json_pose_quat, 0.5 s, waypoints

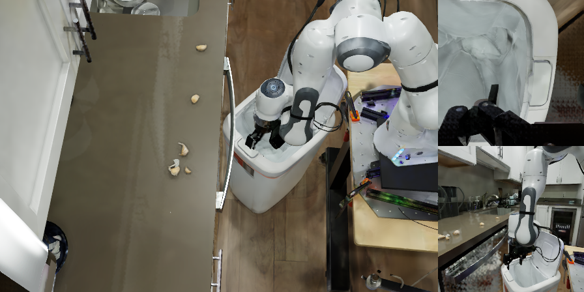R 430 -30 -250, 2 -3 -100, 64 77 -1, 87. Camera 525 849 1403, 3 -45 -89, -100 -8 1
{"arm": {"position": [0.430, -0.030, -0.250], "rotation": [0.013, 0.341, 0.940, -0.009], "gripper": 0.087}}

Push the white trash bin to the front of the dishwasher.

{"arm": {"position": [0.452, -0.023, -0.296], "rotation": [0.029, 0.359, 0.933, -0.014]}}
